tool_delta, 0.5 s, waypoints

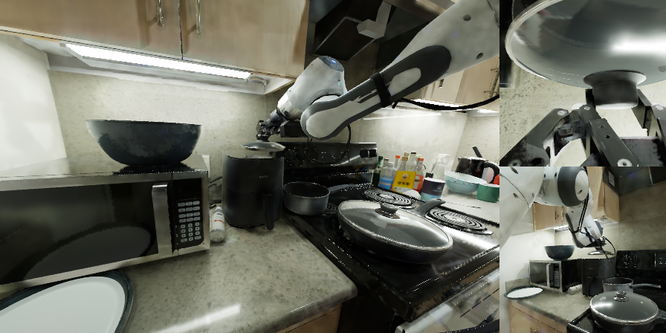R 56 12 683, -43 56 71, -85 2 -53, 41. Camera 331, 1 21 98, 100 -3 0

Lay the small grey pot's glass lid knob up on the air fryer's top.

R480518545500497500460
